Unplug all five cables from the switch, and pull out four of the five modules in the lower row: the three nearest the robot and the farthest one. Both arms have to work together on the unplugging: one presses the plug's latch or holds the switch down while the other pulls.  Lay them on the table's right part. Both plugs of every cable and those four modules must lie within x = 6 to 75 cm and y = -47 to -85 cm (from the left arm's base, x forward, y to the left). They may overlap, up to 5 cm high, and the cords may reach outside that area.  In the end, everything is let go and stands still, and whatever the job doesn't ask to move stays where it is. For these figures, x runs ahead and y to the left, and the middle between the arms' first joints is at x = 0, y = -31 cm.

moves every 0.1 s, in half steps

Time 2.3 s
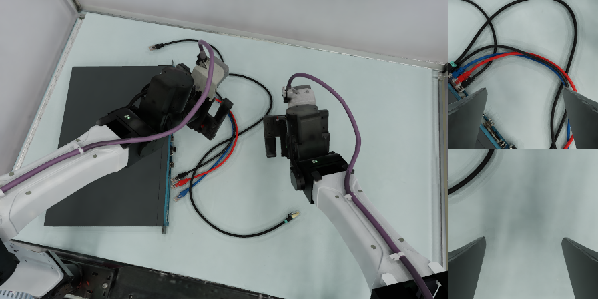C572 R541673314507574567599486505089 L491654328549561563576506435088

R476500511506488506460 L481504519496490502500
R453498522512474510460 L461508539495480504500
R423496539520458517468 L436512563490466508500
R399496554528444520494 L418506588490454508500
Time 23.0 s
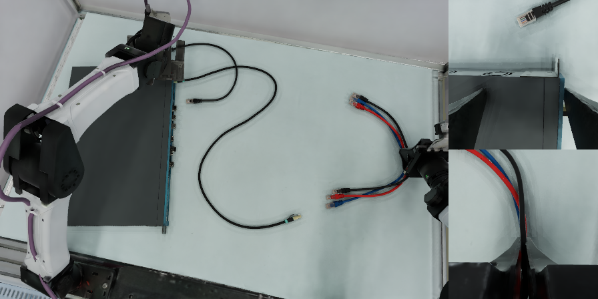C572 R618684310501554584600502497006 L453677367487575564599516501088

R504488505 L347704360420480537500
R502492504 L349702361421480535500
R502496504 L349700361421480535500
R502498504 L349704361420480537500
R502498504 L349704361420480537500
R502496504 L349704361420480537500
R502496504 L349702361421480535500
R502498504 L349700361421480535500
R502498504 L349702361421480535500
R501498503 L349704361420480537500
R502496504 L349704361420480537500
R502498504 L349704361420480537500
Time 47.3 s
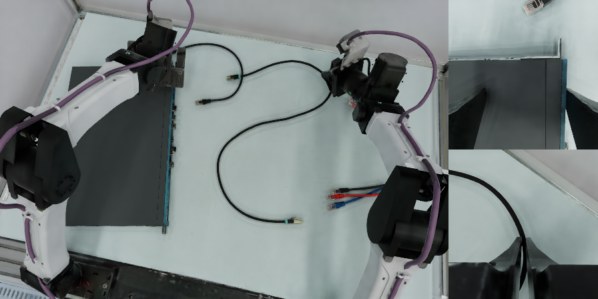C572 R567674363461542582589494545007 L453677362485577562598520499089

R607448429502520497495 L519490500499500483500
R595472430498540499495 L519478500499500483500
R592492433496558502495 L519466500498500485500
R599504438495574504495 L521454501498500485500
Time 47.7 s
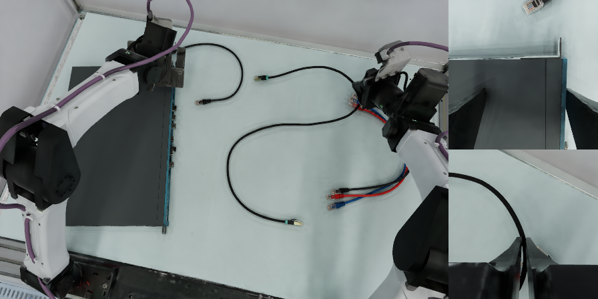C572 R584668351474543587595495531007 L453677362485577562598519499089

R616502441495586504495 L521444501500500486500
R631496439497594505495 L519422503503502488500
R645490436498598503495 L517400506506502487500
R643492432498600503495 L487392487508502488500
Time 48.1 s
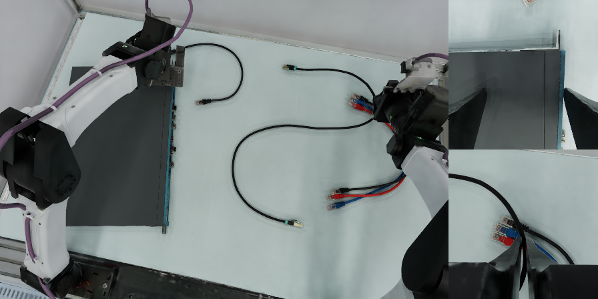C572 R601670341511549587599500488007 L453675360487581557599517499089

R636494432496600502495 L454388468512502489500
R617514435496580502495 L421394445514500490500
R603536435497558501495 L392388428513500494500
R578552441496536500495 L390392434517500492500
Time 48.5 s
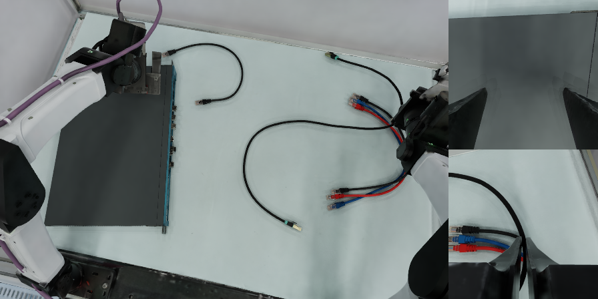C572 R617672334538550578589502455007 L437668349484583554598518502088

R562560452497524498495 L418408443520506487500
R535556475498514496495 L446424454521510485500
R516560489499508494495 L463430465522514483500
R506560490498506496495 L489434488524514482500
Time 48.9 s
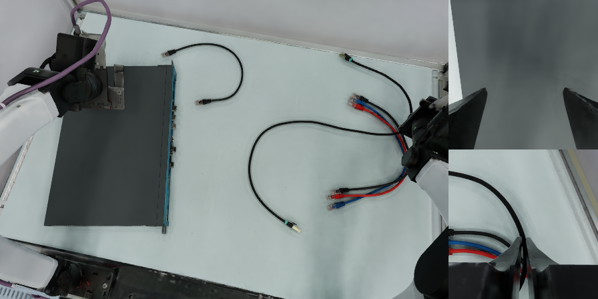C572 R623675331542549576587502451007 L420663336481583553598520504088

R503556488495506497495 L508438503524514482500
R503544488494506498495 L529444518524514482500
R505534489495506497495 L537450524522514483500
R505534489495506497495 L539452525522512483500
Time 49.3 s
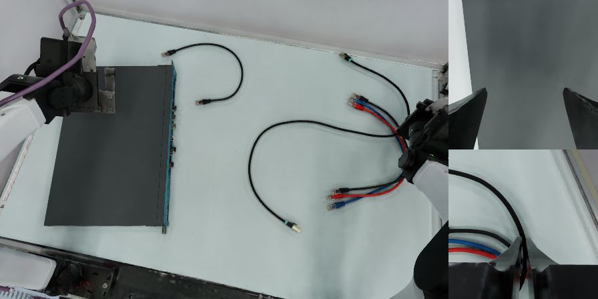C572 R623677330543549576587502450007 L417662335483583554598519502088

R505534489494506498495 L539450525522510483500
R503534488494506498495 L539450525522510483500
R502528489494504498495 L539450525522508483500
R502514494 L534454524520508487500
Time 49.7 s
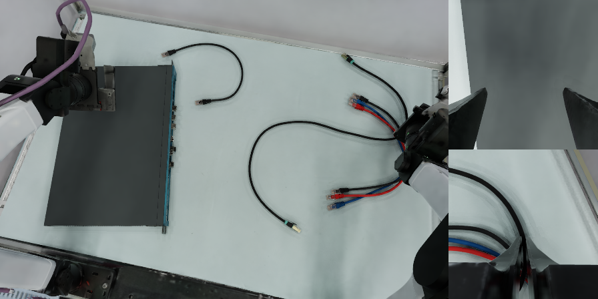C572 R623681329545551574585500448007 L418659336486580558599516501088

L529466518514506490500
R502494501 L521486511507504493500
R501496503 L513498506
R499496502 L504500505
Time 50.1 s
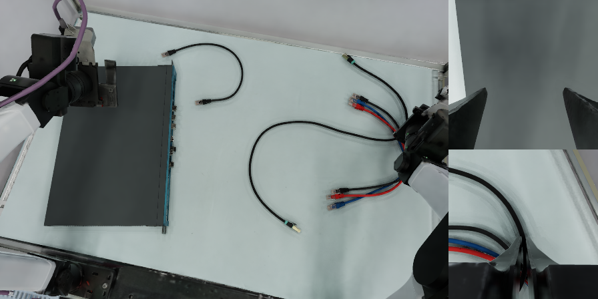C572 R624682328545551573585500447007 L421656338491578562599512499088

R499496502
hold
hold
R499496502
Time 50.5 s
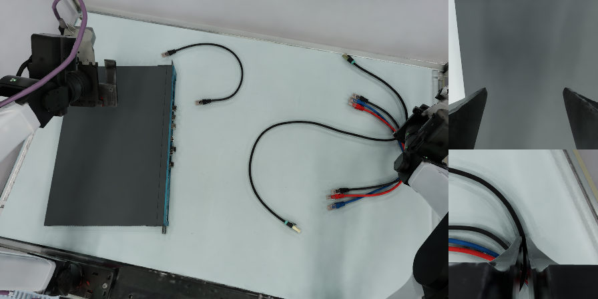C572 R624682328545551573585500447007 L422656338491578562599512499088

R499496502
R499496502
R500496500
hold
hold
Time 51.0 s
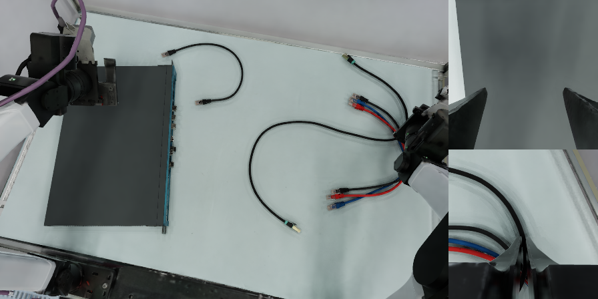C572 R624682328545551573585500447007 L422655338491578563599512500088

L498504499
L498506499
L498506499
L498504496
L498502496
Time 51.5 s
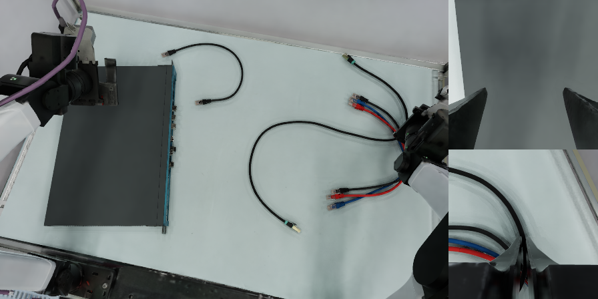C572 R624682328545551573585500448007 L422656338491578562599512499088

L498502496
hold
R500498500502488501495
R499500497502478501495
R498500496502468501495
R500502493502464501495
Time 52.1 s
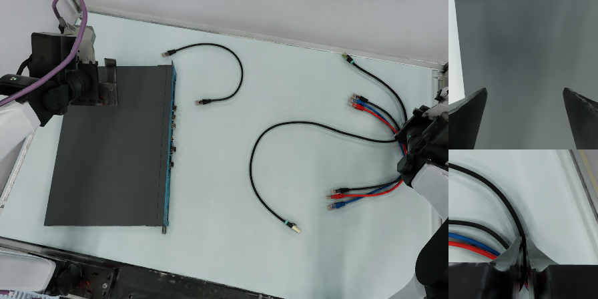C572 R624682328539551577589500455007 L422656338491578562599512500088

R499500494502460501495
R493500496502458501495
R489500498502466501495
R487500501502476501495
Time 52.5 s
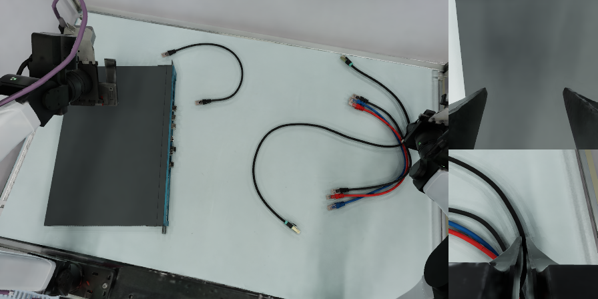C572 R625682327528550582595500468007 L422656338491578562599512500088

R486502503501486503495
R487502501501490503495
R490502501500494504495
R493502500500494504495
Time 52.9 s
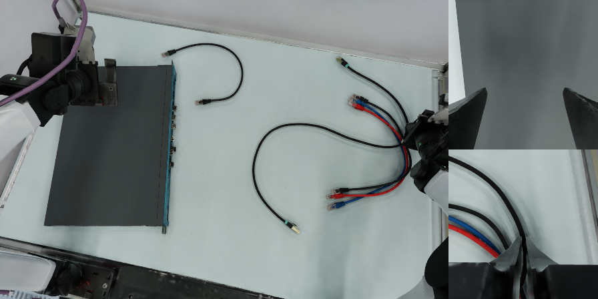C572 R624682327524550583596500472007 L422656338491578562599512500088

R493502500
R497504498
R499504497
R501504498
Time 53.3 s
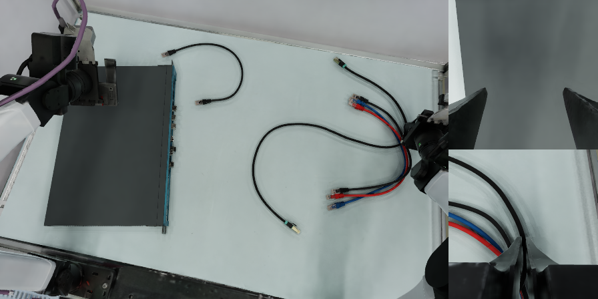C572 R623682327522550584597501474007 L422656338491578562599512500088

R501504498
hold
hold
hold
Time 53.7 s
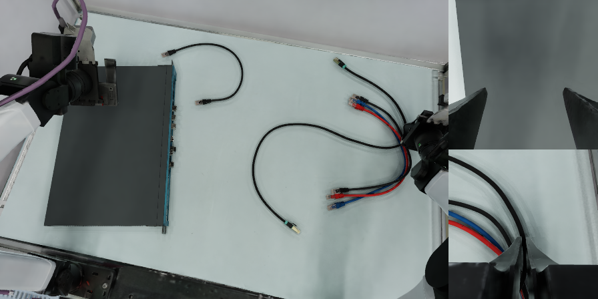C572 R623682327522550584597502474007 L422656338491578562599512500088

hold
hold
R502474497500502500535
R502448494501502498535
R477414499501502498529
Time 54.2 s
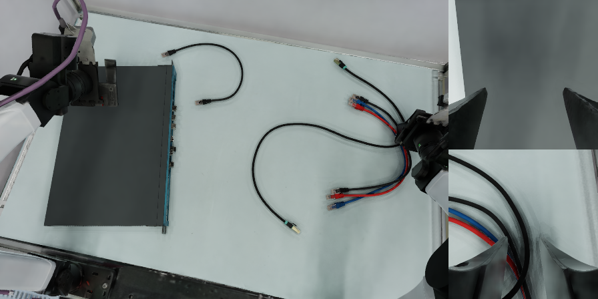C572 R622682326521553582596502474039 L421656338491578562599512500088

R452380508505502496500
R402392527508504495500
R357426546508504495500
R324474553504506500500
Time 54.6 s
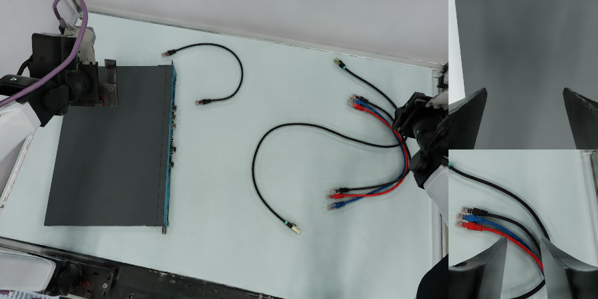C572 R608666331521548585597500476040 L421656338491578562599512500088

R318512543499508502500
R335516535499516502500
R350506537504520500500
R354502539507522500500
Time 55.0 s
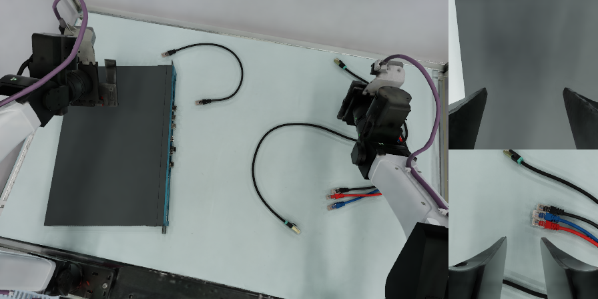C572 R578667338519549585598499479040 L421656338491578562599512500088

R352502546507522500500
R351504552507522500500
R350512549504522500500
R352518543503522499500
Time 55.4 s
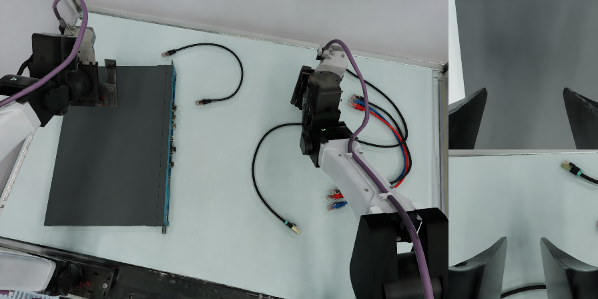C572 R551665348520545587597500477040 L421656338491578562599512500088

R354522539500522500500
R355524538498522499500
R354524535497522498500
R365528530498520496500
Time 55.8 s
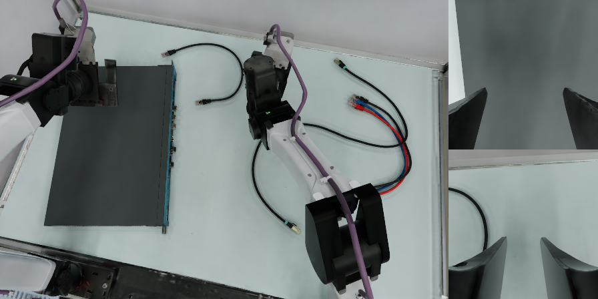C572 R523664358522543588597502475040 L421656338491578562599512500088

R377534521496520495500
R427556506494518494500
R470574495492518495500
R505568484490516494500
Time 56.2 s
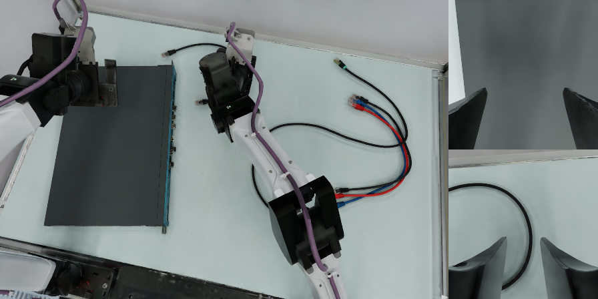C572 R507667361523542588597502474040 L421656338491578562599512500088

R516548489494516494500
R513522494499514497500
R511510498502512497500
R508510498501510498500
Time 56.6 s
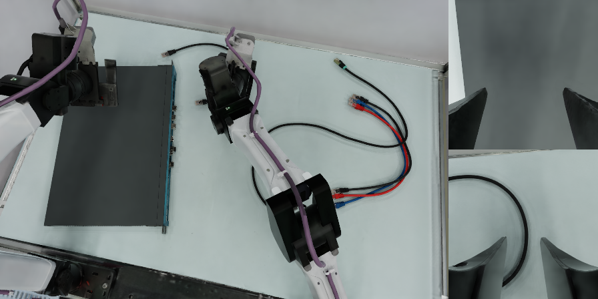C572 R509672360526545586596499471040 L421656338491578562599512500088

R509512496501510498500
R507514497501508498500
R505516496499506497500
R504512498
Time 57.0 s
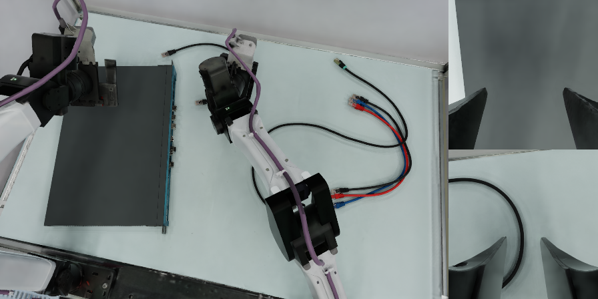C572 R510673360530544585594499467040 L421656338491578562599512500088

R501506498
hold
R497496501
R497496501
R497496501
R497496501
R497496501
R497496501
R497496501
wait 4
R491514499506502499500
R485530498512506496500
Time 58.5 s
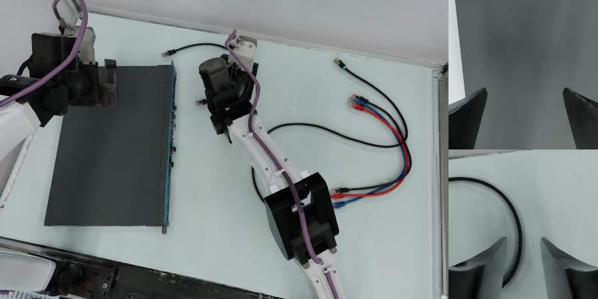C572 R510673360531543585594499466040 L421656338491578562599512500088

R485546498512506496500
R489566495509504496500
R497572493
R505560496
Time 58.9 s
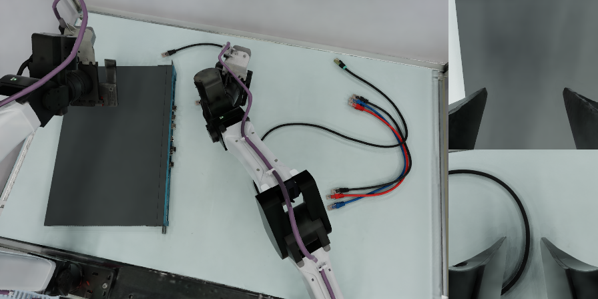C572 R508679359532540586594499465040 L421656338491578562599512500088

R507544500
R507536500
R508532498
R508532495
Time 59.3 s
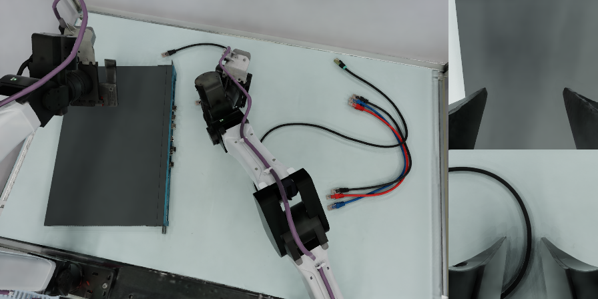C572 R508682360532539587594501465040 L421656338491578562599512500088

R508528495
R509526494
R509524494
R509524494
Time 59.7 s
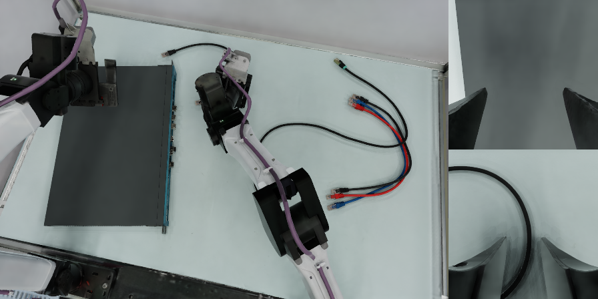C572 R508683360532538587594501465040 L421656338491578562599512500088

R509522494
R505516496
R503506499
R501504498
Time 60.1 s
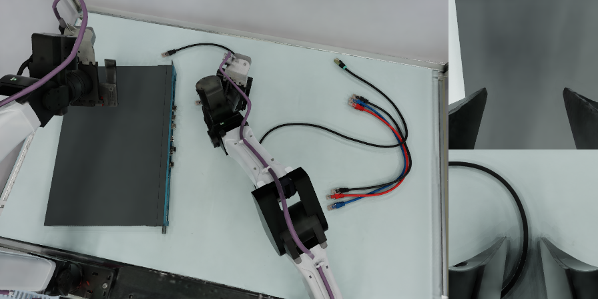C572 R509685360533538586593500464040 L421656338491578562599512500088

R501504498
R501504498
R501504498
R501504498
R501504498
R501504498
R501504498
R501504498
R501504498
R501504498
R501504498
R501504498
R501504498
R501504498
hold
R501502498498500499460
R501502498498500499460
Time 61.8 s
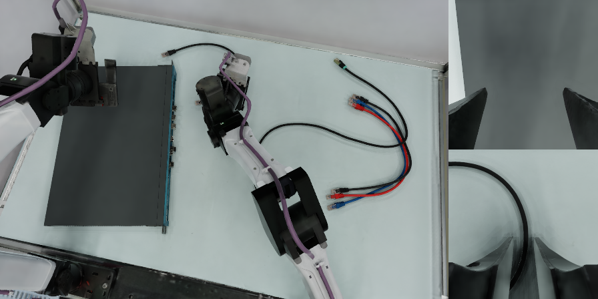C572 R509685360534537586593500464015 L421656338491578562599512500088

R519488489498500499475
R537476479
R566458467496502500500
R591440461491504499500
